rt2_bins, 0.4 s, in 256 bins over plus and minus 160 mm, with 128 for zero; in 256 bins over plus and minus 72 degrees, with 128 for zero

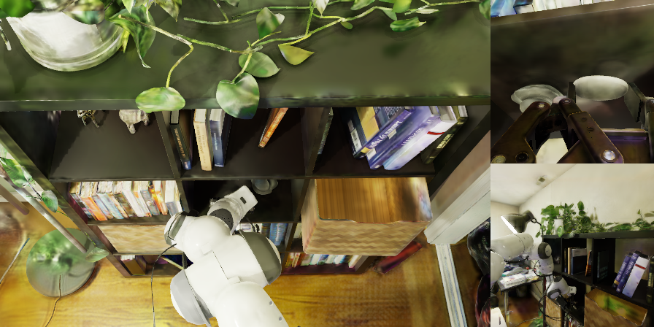R 665 120 63, 50 -11 -86, 21 98 -1, 53. Camera 76 118 1518, 45 -2 -89, -5 -100 0

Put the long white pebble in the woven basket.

0 72 114 195 128 136 140 217
